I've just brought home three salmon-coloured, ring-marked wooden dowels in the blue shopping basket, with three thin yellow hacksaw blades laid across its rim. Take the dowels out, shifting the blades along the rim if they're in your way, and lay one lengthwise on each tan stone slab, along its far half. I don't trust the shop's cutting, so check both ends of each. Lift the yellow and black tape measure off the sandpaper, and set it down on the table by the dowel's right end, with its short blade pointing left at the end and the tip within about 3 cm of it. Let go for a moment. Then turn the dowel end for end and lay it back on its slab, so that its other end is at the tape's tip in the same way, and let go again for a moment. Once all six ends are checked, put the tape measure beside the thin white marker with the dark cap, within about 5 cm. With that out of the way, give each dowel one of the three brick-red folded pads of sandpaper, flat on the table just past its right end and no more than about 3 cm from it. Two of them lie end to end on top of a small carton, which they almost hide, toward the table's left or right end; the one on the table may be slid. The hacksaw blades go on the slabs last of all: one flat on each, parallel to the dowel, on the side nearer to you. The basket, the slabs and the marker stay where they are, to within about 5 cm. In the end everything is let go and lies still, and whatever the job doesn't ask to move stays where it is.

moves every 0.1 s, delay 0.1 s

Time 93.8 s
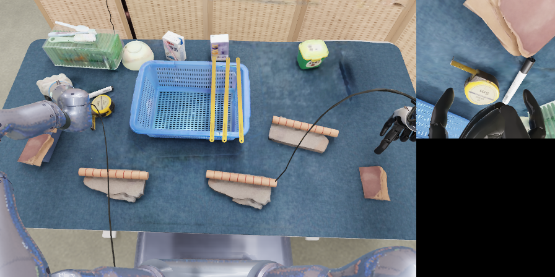C563 R614673336443582493553543574090e608566276 L392682374530593522433504574089e411594299

L463505474509468496500
L466510476509471497500
L474512479508476498500
L477510482506480500500
L488506490503490500500
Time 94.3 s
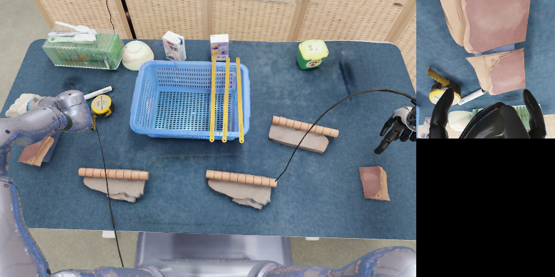C563 R614673336443582493553543574090e608566276 L374685364518585550405501532089e411600298

L496503496501497500500
hold
hold
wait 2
L499507499
L499514499
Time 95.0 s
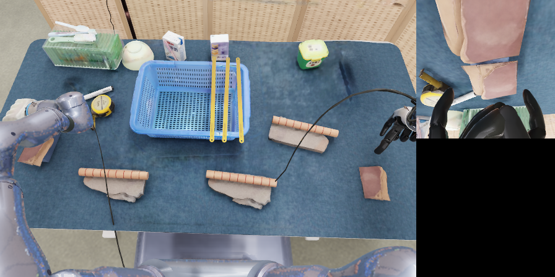C563 R614673336443582493553543574090e608566276 L372686362515584553404500527089e412603298

L501518499
L500516499
L500512500
L500508500
L500503500
